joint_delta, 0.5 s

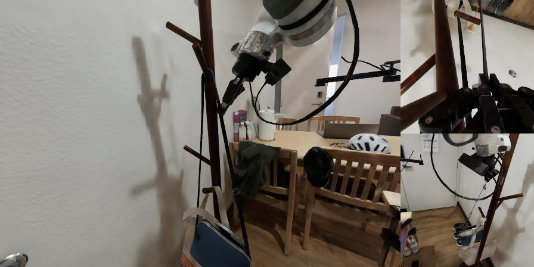R joints 9 -11 -6 -130 30 144 -39, 592 76 429, 44 32 -84, -41 90 13, 11. Camera 358 470 477, 63 -74 -24, -78 -62 -9

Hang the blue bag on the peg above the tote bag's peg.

R499500501501497495505520
